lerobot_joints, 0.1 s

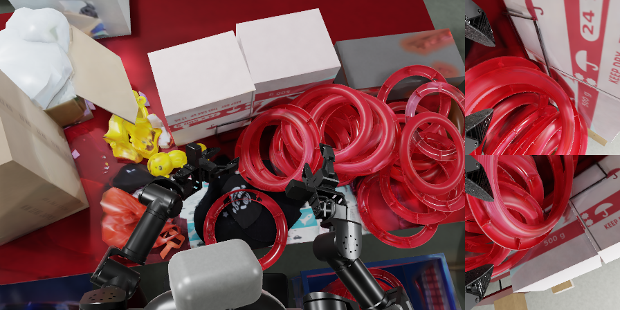R joints 9 -45 10 -137 33 47 29, 511 -297 260, 89 6 -46, 44 -37 82, 88. L joints -21 14 -29 -84 38 33 -7, 572 -26 101, 64 -63 -44, -52 -78 35, 88. Camera 79 -40 1384, 35 0 -94, 0 -100 0
{"right_j1.pos": 9.0, "right_j2.pos": -44.9, "right_j3.pos": 9.7, "right_j4.pos": -137.2, "right_j5.pos": 33.4, "right_j6.pos": 47.1, "right_j7.pos": 29.2, "right_grip.pos": 95, "left_j1.pos": -21.2, "left_j2.pos": 14.4, "left_j3.pos": -28.7, "left_j4.pos": -84.4, "left_j5.pos": 37.8, "left_j6.pos": 33.3, "left_j7.pos": -6.6, "left_grip.pos": 95}

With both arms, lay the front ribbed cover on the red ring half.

{"right_j1.pos": 5.0, "right_j2.pos": -42.7, "right_j3.pos": 13.1, "right_j4.pos": -134.9, "right_j5.pos": 34.1, "right_j6.pos": 49.0, "right_j7.pos": 29.2, "right_grip.pos": 61, "left_j1.pos": -22.7, "left_j2.pos": 12.8, "left_j3.pos": -29.2, "left_j4.pos": -80.9, "left_j5.pos": 37.2, "left_j6.pos": 31.9, "left_j7.pos": -7.5, "left_grip.pos": 61}
